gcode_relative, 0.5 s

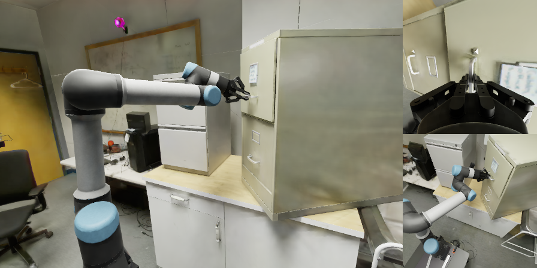R 636 -231 540, 59 -68 -43, 28 -32 90, 12. Camera -253 -555 592, 81 53 -24, 54 -84 -5

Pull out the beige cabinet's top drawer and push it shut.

G91 G1 X3.1 Y-3.7 Z0.0 A0.0 B0.0 C0.0 S0.0
